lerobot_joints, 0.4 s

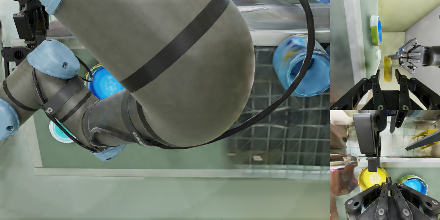R joints -275 -130 -98 -41 90 129, -629 -118 -46, 0 0 -100, 71 -70 0, 3. L joints 129 -173 -93 85 95 -90, -628 -57 -64, -71 -71 0, 0 0 100, 50. Camera -188 -180 852, -34 -20 -92, 67 -74 -9
{"right_j1.pos": -275.1, "right_j2.pos": -130.1, "right_j3.pos": -97.5, "right_j4.pos": -40.7, "right_j5.pos": 90.5, "right_j6.pos": 129.3, "right_grip.pos": 4, "left_j1.pos": 128.6, "left_j2.pos": -173.3, "left_j3.pos": -92.7, "left_j4.pos": 85.2, "left_j5.pos": 95.0, "left_j6.pos": -90.0, "left_grip.pos": 57}

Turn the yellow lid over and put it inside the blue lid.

{"right_j1.pos": -275.1, "right_j2.pos": -129.8, "right_j3.pos": -97.6, "right_j4.pos": -41.0, "right_j5.pos": 90.5, "right_j6.pos": 129.3, "right_grip.pos": 0, "left_j1.pos": 128.3, "left_j2.pos": -173.2, "left_j3.pos": -95.0, "left_j4.pos": 87.4, "left_j5.pos": 95.2, "left_j6.pos": -90.0, "left_grip.pos": 85}
